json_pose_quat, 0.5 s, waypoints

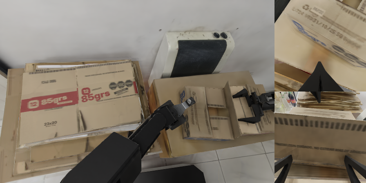R 456 -206 116, 5 84 -54, 100 -5 0, 99. L 466 60 97, 28 -59 -76, -91 -42 0, 0. Camera 315 322 733, 38 -15 -92, -12 -99 11
{"right": {"position": [0.456, -0.206, 0.116], "rotation": [0.330, -0.636, -0.604, -0.350], "gripper": 0.099}, "left": {"position": [0.466, 0.060, 0.097], "rotation": [0.185, 0.792, -0.504, 0.292], "gripper": 0.000}}

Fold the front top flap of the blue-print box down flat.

{"right": {"position": [0.455, -0.203, 0.118], "rotation": [0.334, -0.633, -0.603, -0.352], "gripper": 0.100}, "left": {"position": [0.466, 0.060, 0.098]}}
